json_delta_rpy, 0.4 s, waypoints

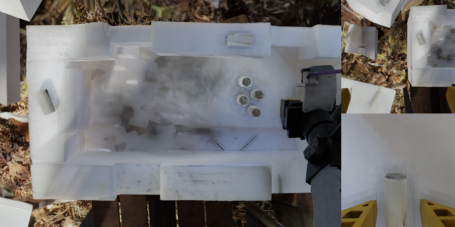R 379 -341 16, 35 3 -94, 5 -100 -1, 38. L 275 200 389, 48 2 -88, 1 -100 -1, 93. Camera 442 -113 869, -10 3 -99, 0 -100 -3

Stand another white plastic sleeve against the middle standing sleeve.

{"right": {"position": {"x": 0.6, "y": 2.1, "z": -1.1}, "rotation": {"roll": -0.3, "pitch": 0.6, "yaw": 0.0}, "grip": 0.13}, "left": {"position": {"x": -0.1, "y": 0.1, "z": 0.1}}}
